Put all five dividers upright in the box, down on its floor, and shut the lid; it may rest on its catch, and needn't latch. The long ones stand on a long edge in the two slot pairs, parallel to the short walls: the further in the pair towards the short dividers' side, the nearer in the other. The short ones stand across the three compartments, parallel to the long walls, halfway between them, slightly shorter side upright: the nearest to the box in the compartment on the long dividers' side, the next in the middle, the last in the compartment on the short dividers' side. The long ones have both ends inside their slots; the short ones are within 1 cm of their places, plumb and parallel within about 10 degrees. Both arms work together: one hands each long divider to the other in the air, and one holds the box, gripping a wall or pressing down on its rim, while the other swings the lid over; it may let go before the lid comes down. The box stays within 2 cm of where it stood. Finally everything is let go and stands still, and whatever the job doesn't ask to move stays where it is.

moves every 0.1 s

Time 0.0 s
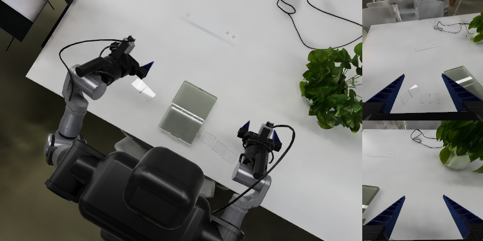C581 R573850303527559576594502465104e526813194 L459818367559557557571497430104e393806276

R496495500498500502500 L500504498497496500500
R492490501497500505500 L499508496494492500500
R488481504496500507460e524498508 L501511492492489500460
R485479503494499508460e533496510 L501513491490487500460
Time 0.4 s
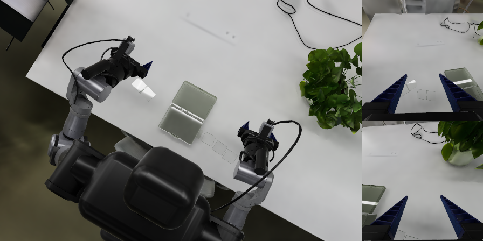C581 R570846302522566571593508464081e530812196 L457822365550563559580491441080e397807275

R482477504494498507460 L502513490489486500473
R481477504494499508461 L502513491489486500492
R479478505494499508473e526494522 L502514491489486500500
R479478505494499508488e530491522 L502514491489486500500
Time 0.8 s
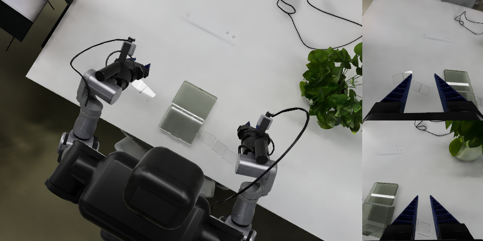C581 R561838303512575565592516464033e540811205 L457829361537573557591484463063e404810277

R477481503494498508500 L502514491489486500500e507500509
R475481504494499508500 L501515491489486500500e503498511
R472483504494499508500e518490526 L499516491489486501500
R469483506495499508500e520488524 L500515491489486500500
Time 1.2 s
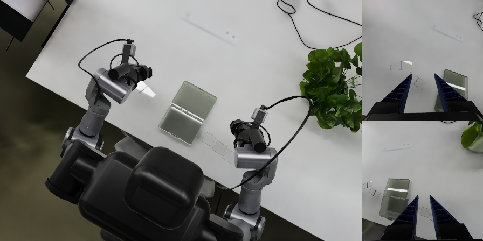C581 R550831304502582557590524463032e547808215 L456835358525582551597479486063e407809280

R470488503494499507500 L501515491488486500500
R467490504494499507500 L500516491488485500500e503495515
R466493504495499506500e505492520 L501516491489485500500e499494516
R466495504496499506500e511490515 L498516491489486502500
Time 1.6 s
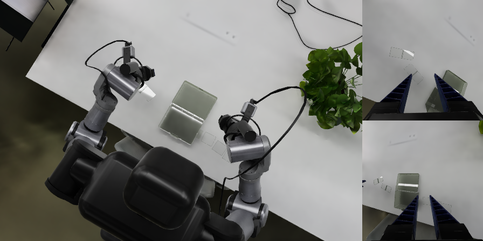C581 R537827306493586551587530461032e549804224 L456841354514590541597479512063e410808285

R468497503496498505500 L499516491488486501500
R466497503496498505500 L500516491488486500500
R465498503496499505500 L500516491488485500500e482484525
R466498503496499505500 L497515492489486502500e483483525
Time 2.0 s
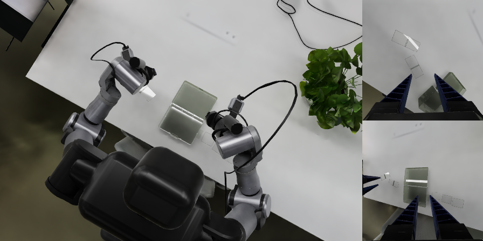C581 R523826307485588546585535460032e551801230 L456848350507596527592483536063e409805292

R466498502496499505500e502491517 L498516491489486502500
R466497502496499505500e501491517 L499516491489486501500
R467497503496499504500 L498517491488485501500e501492512
R469498504496499504500 L497517492489486501500e500493511
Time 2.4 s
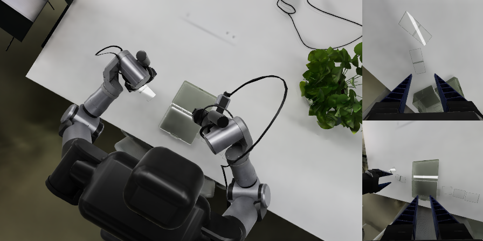C581 R510825308479589540582539458032e550799237 L455854346502599512582492557063e408801297

R480499502498499503500e504492510 L498512496493492501500
R485499501498500502500e511489507 L499513497495494500500
R486499501498500502500 L500515497496494500500
R484499501 L500515496495494500500e494493507
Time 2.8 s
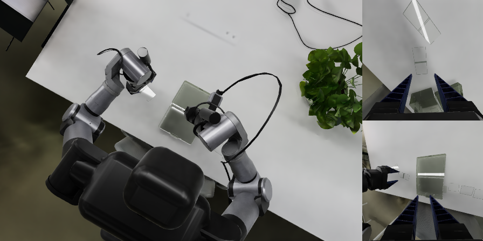C581 R503825308475589538581541457032e551796241 L455860344501600504576497565063e409801298

R487499501499500502500e507491507 L500513497496495500500e490490510
R490499502e513487507 L497510499498496501500
R496500502499499500500 L499507498498498501500
R494500500 L500505499
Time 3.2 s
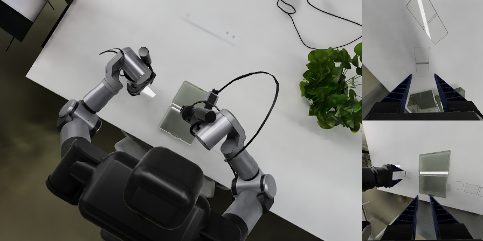C581 R499825309473589536580541457032e553793243 L455863343500600500573500568063e407798301

R494499501e510489505 L501505500e492491507
R493499501499500501500e513486505 L501506500500499500500e490490508
R495500501 L497506501
R494500500499500501500 L500505499
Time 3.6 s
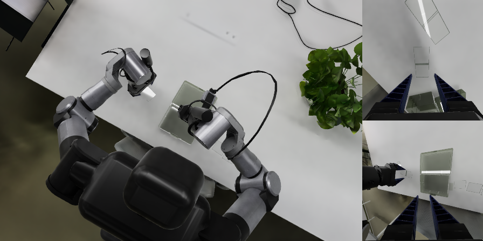C581 R497825309472589535580542456032e556789245 L455865343500600500572500569063e405796303

R496500501e507492502 L499503500
Re508492501 L499501499e496496503
Le496496503
hold
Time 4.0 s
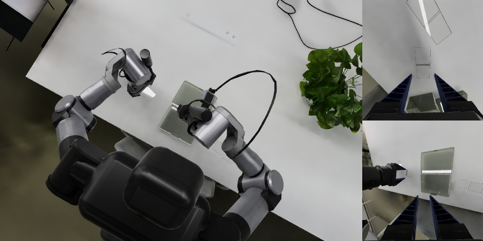C581 R496824309472589535579542456032e557788245 L455866343499600500572500569063e404795303

hold
hold
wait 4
L501507499
L501513499
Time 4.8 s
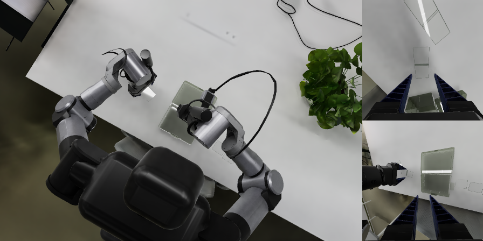C581 R496824309472589535579542456032e557787246 L455867343500600501572499569063e405795303

Re509491501 L499515497
Re512488501 L498515497
L498513497e497497502
L498511498e497496503
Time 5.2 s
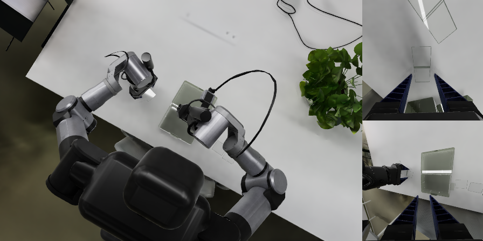C581 R496824309472589535580542456032e559785246 L456872342500600500572500569063e405796303

L497508500499500500492
Re510489501 L499507500499500500492
Re509490501 L499504499500500500480
L500502500500500500484
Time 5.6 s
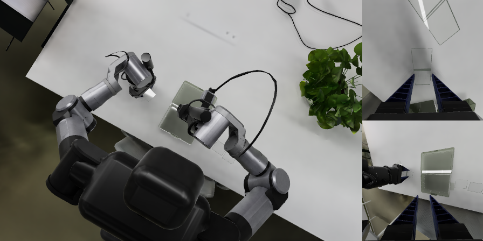C581 R496824309472589535579542456032e561783246 L455874343500600500572500569046e405796303

L499501499500500500491
hold
hold
hold
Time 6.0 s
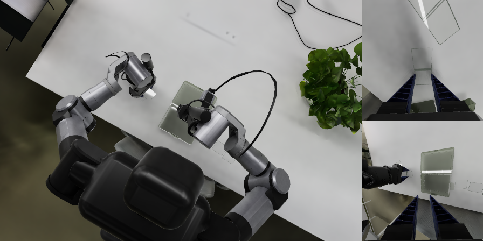C581 R496825309472589535579542456032e561783246 L455874343501600500573499569044e404795303

L499487500500500501506
L499473500
L506464498501504495500
L510464495502507491500
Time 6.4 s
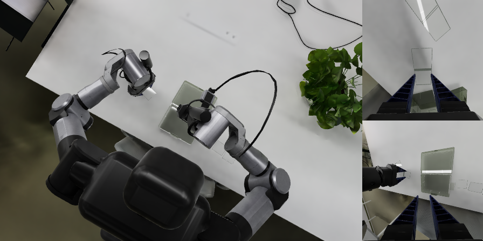C581 R496824309472589535579542456032e561782246 L456864341504600500575497567044e401793304

Re506493500 L507471493501507493500e480485504
Re506492500 L509478491501509491500e478485502
L512481489502512488500
L513486486502513486500
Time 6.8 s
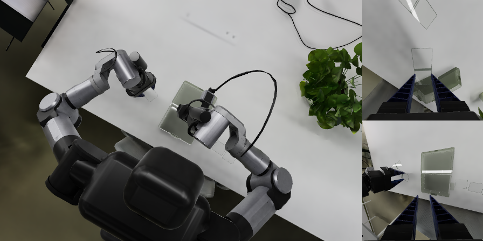C581 R496824309472589535579542456032e562781247 L461855337519598500582484555044e393789303

L513488487503513486500
L512491486502512486500
L513492486502512486500
L512494486502512487500
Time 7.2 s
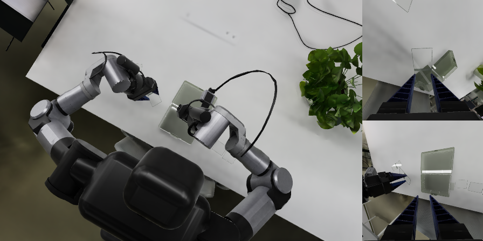C581 R496825309472589535579542456032e563781247 L466851331538592498586465538044e386790297

L513494486502513487500
L513494486502513486500
Re504495500 L513494486501512486500
Re504495500 L512495487501511486500
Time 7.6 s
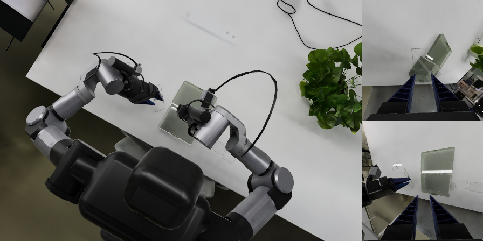C581 R496824309472589535579542456032e563780247 L472849325555583491582447520044e383791293

L512495488501511486500
L512495487501512487500
L512495487502512487500
L512495487502512486500
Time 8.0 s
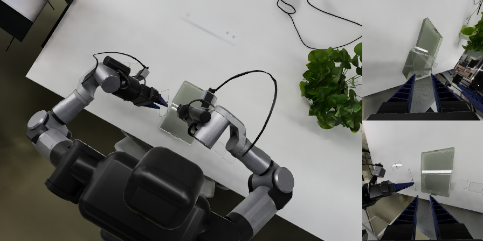C581 R496824309472589535579542456032e563779247 L477846319568571481572431503044e384794289

L512495487501511486500
L512495487501511487500
L512495487501512487500
L513494487501512487500
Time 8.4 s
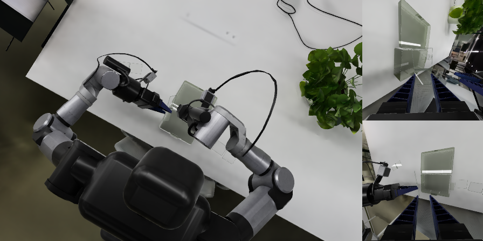C581 R496824309472589535579542456032e563779247 L482844313577557470557418490044e388797288

L513494487501512487500
R498507502 L512495488501511488500
R496514505 L511496490501510490500
R493522507 L507497493500506493500
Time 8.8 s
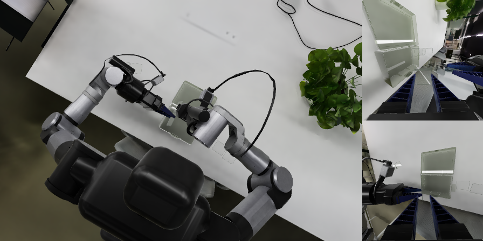C581 R495828311472589535579542456032e562781247 L486842309579545459541411481044e393800289

R493523508 L504498497500503496500
R494521506 L502499498500502498500
R496515505 L503498499500502498500
R496513504 L502499499
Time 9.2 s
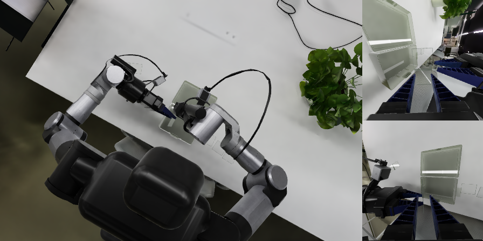C581 R493835313472589535579542456032e559783247 L487842308580542457537409480044e395801290

R496511504
R497510502
R498508502
R498506501
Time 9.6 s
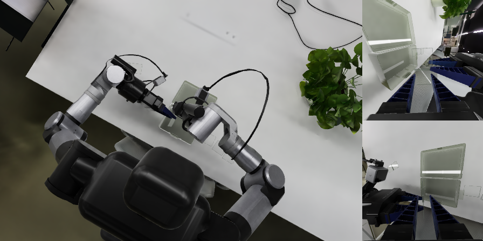C581 R492838315472589535579542456032e558784248 L487842308580542456537409480044e395801290

R498506502
R498506502
R498507502
R498506501
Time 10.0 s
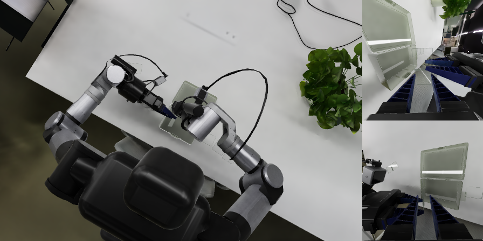C581 R491840316472589535579542456032e557785248 L487842308580542456537409480044e395801290

R499503500
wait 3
L501501499
L502501499
R500501500500500500468
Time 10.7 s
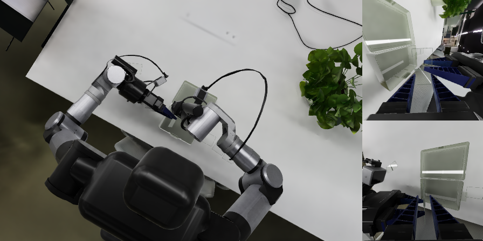C581 R491841316472589535579542456025e557785248 L488842307579542456537409480044e395801290

R500501500500500500468
R500500500500500500482
hold
L500501500500500500519
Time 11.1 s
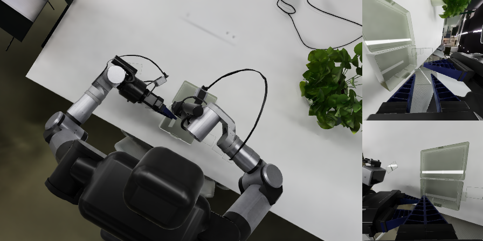C581 R491841316472589535579542456002e557785248 L488842307580542456537409480047e395801290

L500501500500500500519
L488494506500500500512
L476487513
L469488520503502502500
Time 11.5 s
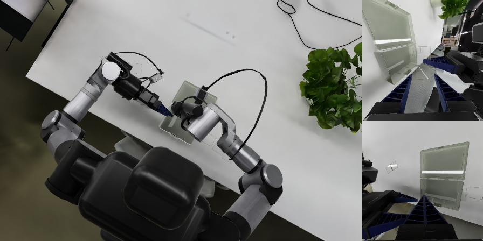C581 R491841316472589535579542456002e557785248 L482839311579543456537410479062e393798292

L470493521505504503500
L474493522506504502500
R499502499498500497499 L477499523508507504500
R499503498496500494499 L479506525511511506500
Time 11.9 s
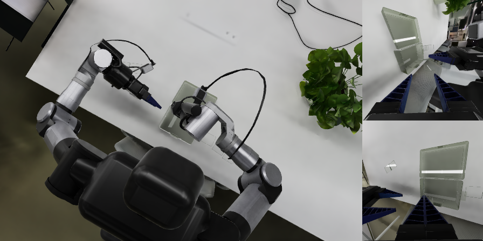C581 R490842315474591533580539455002e555785250 L471838320572552454539415466062e392792299

R499505498494500490499 L481508525512513507500
R499506498493500487499 L482509524512512507500
R498507498492499486499 L482509524512512506500e506478524
R499508498492499487499 L482509524512512507500e506477522
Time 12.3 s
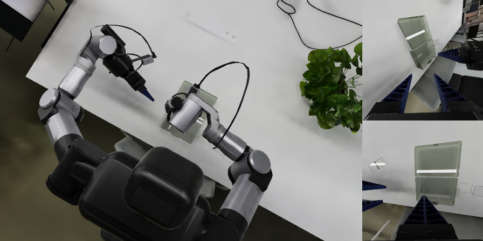C581 R489844314490597523586520453002e546781259 L464842330558566452538427444062e396785308

R500514497492500487499 L481510524513512508500
R500519497492501487499e473484520 L482510523513513507500
R501518498495501492499e485486513 L481509523512512506500
R504514502 L482509523512512506500
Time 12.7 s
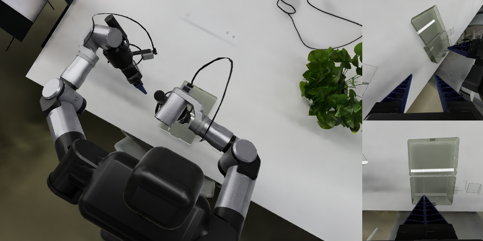C581 R489850313503599515587505452002e537776265 L456847339542580457532443425062e400779314

R503511501 L481509524512512507500e507484512
R501509500 L482509524512512507500e506484511
R500507500 L481509524512512507500
R501505500e503494502 L482510523512512507500
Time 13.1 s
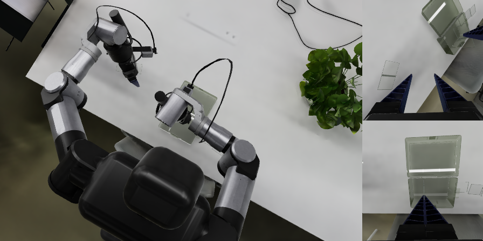C581 R489854313503599514587504452002e537777265 L448851349527590466522460411062e402774318

R501503500e504491503 L482509524513512507500
R503500502 L482509524513512507500
L482508523512513507500
L483509523512513506500
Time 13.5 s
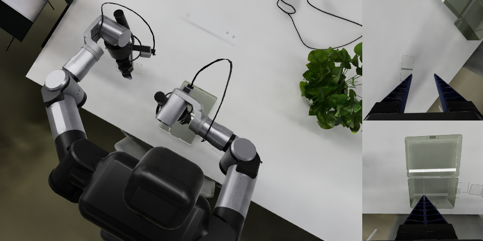C581 R489854313503599514587504452002e537775266 L441855360513597481508479402062e403773319

L483509523512512506500
L483509521512511506500
Re503492503 L489507512507507504500
Re504491503 L493510507504505503500
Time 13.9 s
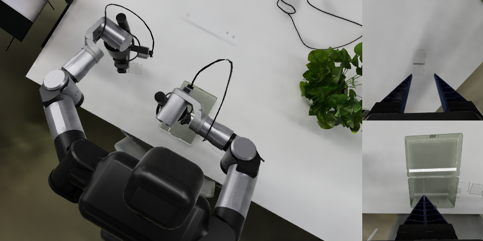C581 R489854313503599514587504451002e538774266 L435858367504600493496494400062e401772319

R502500501 L494513507504505503500
L494513506503504502500
L494511504502503502500
L494509503502502502500e499497501
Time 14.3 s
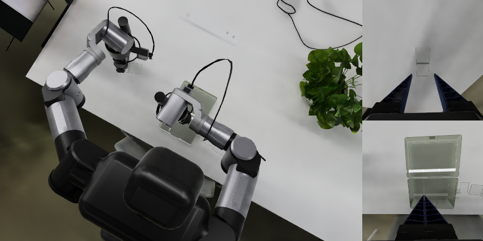C581 R489854313503599514587504452002e538773267 L434863370501600498491498400062e402774318

L496508502502502501500e498496501
Re503492503 L496504502
Re503491503 L499504500
L499505500
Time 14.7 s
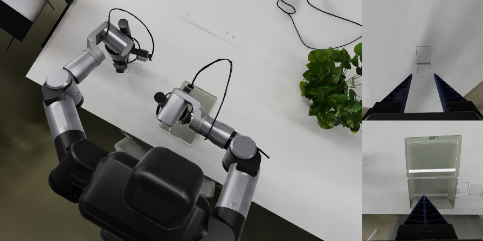C581 R489854313503599515587504452002e538771267 L433865371501600500489500401062e402773319

L499507500
L499507500
L499504500
hold
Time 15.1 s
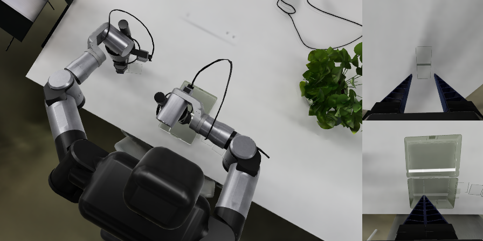C581 R489854313503599514587504452002e538771267 L432867371500600500489500401062e403774318

hold
hold
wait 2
R500502500 L500501499
R500504500 L500502499
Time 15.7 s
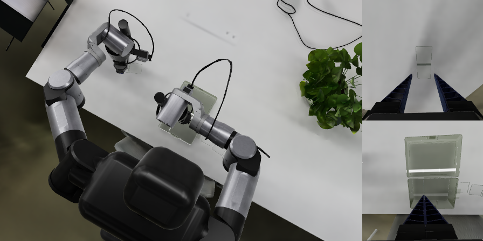C581 R489854313503599515587504452002e538771267 L432867371500600500489500401062e403774318

R501505500 L500503499
R500505499 L499504499
R500504499 L499504499
R500504500 L499504499
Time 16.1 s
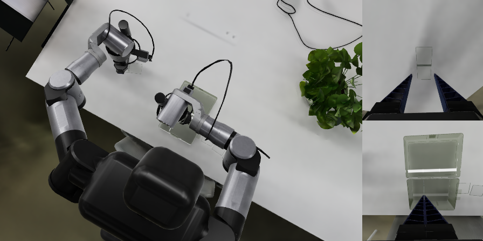C581 R489856313503599515587504451002e538771267 L433868371501600500489500401062e404774318

R500503500 L499504499
R500503500e501495502 L498504499e499496502
R500503500e501495502 L498504499e499495502
R503502502 L497502500
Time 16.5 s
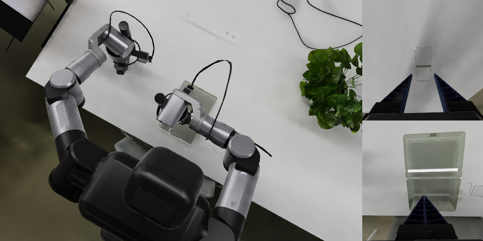C581 R489857313503599514587504452002e538770268 L432869371500600500489500401062e404774319

R502503501 L499502500
R501503501 L500503500
R500504500502500500499 L500503499
R499505498503500499499 L500503499
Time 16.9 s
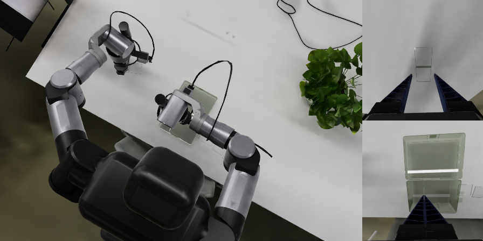C581 R489858314504599516587505451002e538771267 L432870371501600500489500401062e404774319

R499506497 L499503500
R499506498502500499499 L499504499
R500506500e499497501 L499503499
R499506499e499497502 L499503499
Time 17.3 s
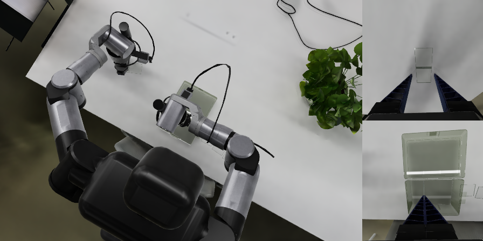C581 R489860313504598519587505451002e538771267 L433871371501600500489500401062e405774319

R502503502 L498504499
R501503500 L498504499e500496502
R500503500 L499503499e500495502
R500504500 L498501501
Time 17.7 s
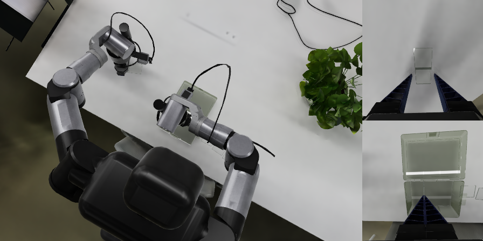C581 R489861313505598519587505451002e538771267 L432872370500600500489500401062e405774319

R500505500 L499501500
R500500500 L500500500
R500500500
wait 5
R500503500 L500501500
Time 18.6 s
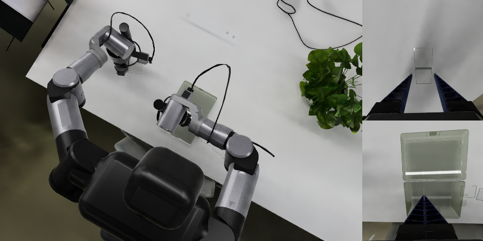C581 R489862313505598519587505451002e537771267 L432872371500600500489500401062e405774319

R499505499 L499502499
R499506499 L499502499500501500500
R499506499 L499502499
R500506500 L500502499
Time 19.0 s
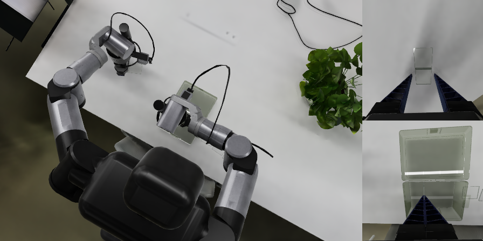C581 R489864313505598519587505451002e537772267 L432873370500600500489500401062e405774319

R500506500 L499503499
R500507500 L499504500
R500507499 L499504500
R500505499 L499503500
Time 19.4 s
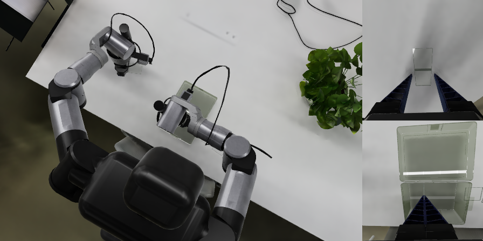C581 R489866313505598519587505451002e536773267 L432874370500600499489499401062e406774319

R500504500
R500502500 Le500496502
Le500496502
hold
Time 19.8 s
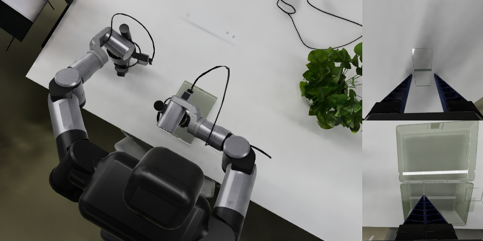C581 R489867313505598519587505451002e536774267 L432874370500600500488500401062e406774320

hold
hold
hold
hold
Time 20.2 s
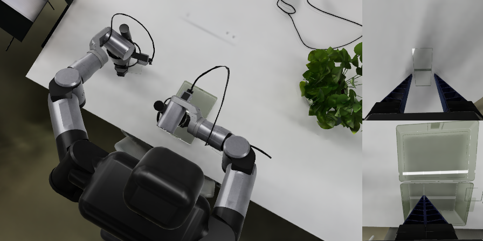C581 R489867313505598519587505451002e536774267 L432874370500600499488499401062e406774320

hold
hold
R500500500501500499531 L501501500501500500493
R500500500501500499531 L500502500501500500493
